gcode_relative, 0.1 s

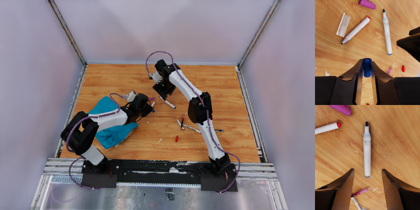R 418 -41 70, 13 17 -98, 77 -64 -1, 47. L 326 53 72, 69 -24 -68, 41 -65 64, 14. Camera -178 -12 970, 51 3 -86, 3 -100 -1

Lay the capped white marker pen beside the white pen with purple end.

T1 G91 G1 X-0.6 Y-0.2 Z-0.3 A0.0 B0.0 C0.0 S47.5
T2 G91 G1 X0.1 Y-0.5 Z1.2 A0.0 B0.0 C0.0 S0.0
